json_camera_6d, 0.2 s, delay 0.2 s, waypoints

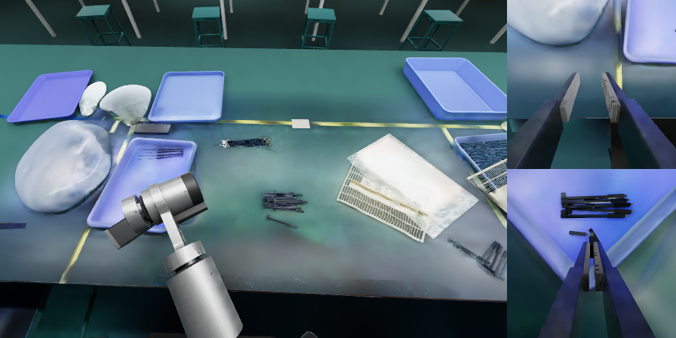R -259 124 563, -32 20 93, 75 -55 37, 4. L -548 128 456, 1 25 97, 100 3 -2, 24. Camera 584, 0 -55 -83
{"right": {"position": [-0.259, 0.124, 0.563], "rotation": [-0.581, -0.813, -0.022, 0.750, -0.546, 0.374], "gripper": 0.004}, "left": {"position": [-0.548, 0.128, 0.456], "rotation": [0.033, -0.968, 0.248, 0.999, 0.029, -0.019], "gripper": 0.024}}

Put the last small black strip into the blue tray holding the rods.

{"right": {"position": [-0.268, 0.134, 0.582], "rotation": [-0.598, -0.800, -0.042, 0.733, -0.568, 0.374], "gripper": 0.020}, "left": {"position": [-0.551, 0.128, 0.456], "rotation": [0.037, -0.968, 0.249, 0.999, 0.033, -0.022], "gripper": 0.025}}
